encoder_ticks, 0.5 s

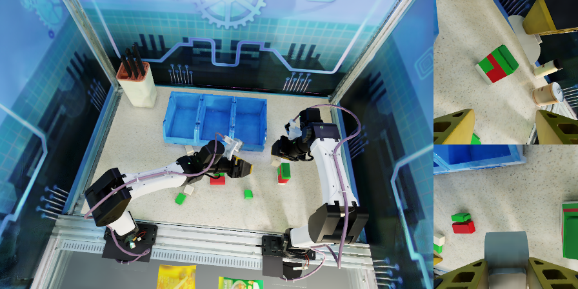R joints 2 89 85 -76 -21 9, 301 -232 199, 14 37 -92, -5 -92 -38, 31. L joints -53 97 61 9 19 -39, 252 -119 187, 25 -87 -42, -57 -48 66, 47. Camera -84 -30 980, 46 3 -89, 9 -100 1
2076,3063,3014,1189,1808,2151,31,1449,3146,2743,2154,2270,1609,47

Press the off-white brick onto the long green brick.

2124,3134,2976,1188,2059,2097,0,1312,3245,2897,1922,1911,1905,48
